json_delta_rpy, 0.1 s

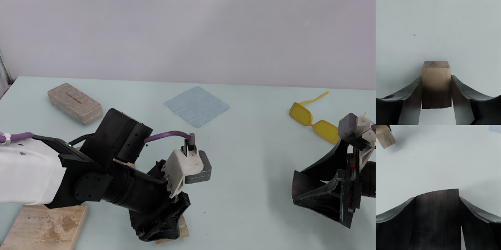R 339 -189 97, 33 91 -26, 94 -35 -1, 61. L 275 43 63, 21 -68 -70, -95 -32 3, 38. Camera -34 7 565, 75 3 -67, 5 -100 1

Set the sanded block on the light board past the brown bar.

{"right": {"position": {"x": -0.7, "y": 0.7, "z": -0.4}, "rotation": {"roll": -0.1, "pitch": 0.3, "yaw": 0.0}, "grip": 0.49}, "left": {"position": {"x": 0.1, "y": 13.7, "z": 0.9}, "rotation": {"roll": 0.2, "pitch": 0.1, "yaw": 2.7}, "grip": 0.00}}
